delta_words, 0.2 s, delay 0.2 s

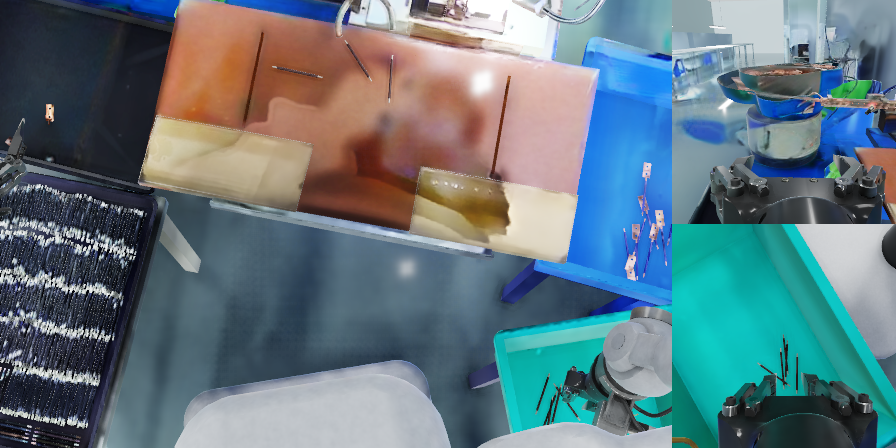R 375 1338 61, -3 99 -14, -94 2 35, 27. L -439 983 393, 11 27 96, 99 1 -11, 88. Camera 1136, 0 97 25, 100 0 0

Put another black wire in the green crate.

R right 1 up 1 away 3 tipaway 0 open 1
